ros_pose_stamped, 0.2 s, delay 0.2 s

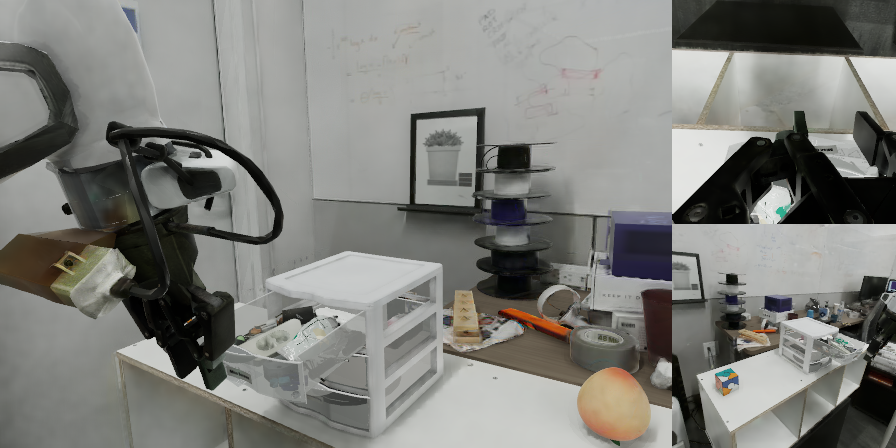R 446 -20 147, 25 2 -97, -9 100 0, 40. Camera 219 -393 357, 75 63 -18, 64 -77 -5
pose: {position: {x: 0.4465, y: -0.0199, z: 0.1473}, orientation: {x: -0.043, y: 0.991, z: 0.005, w: 0.125}}
gripper: {position: 0.0404}

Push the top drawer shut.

pose: {position: {x: 0.4456, y: -0.0207, z: 0.1484}, orientation: {x: -0.043, y: 0.991, z: 0.005, w: 0.126}}
gripper: {position: 0.0360}
